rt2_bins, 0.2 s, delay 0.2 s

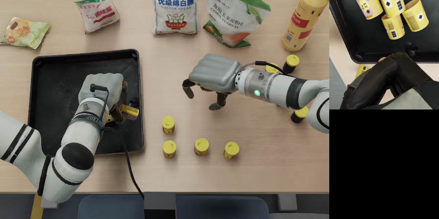R 369 -74 68, -34 27 -90, 51 86 6, 44, tips -21 90 126, -35 126 145, -32 75 86, -48 77 74, -62 75 62. L 336 104 90, -9 -37 -92, 100 -2 -9, 26, tips 2 95 119, 20 121 143, 21 76 82, 37 80 72, 54 79 61. Camera 6 -17 867, 39 3 -92, 2 -100 -3

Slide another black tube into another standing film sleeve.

0 137 112 129 129 129 117 130 128 128 128 128 128 128 128 128 128 128 128 128 128 128 128 127 115 130 140 125 102 195 128 128 128 128 128 128 128 128 128 128 128 128 128 128 128
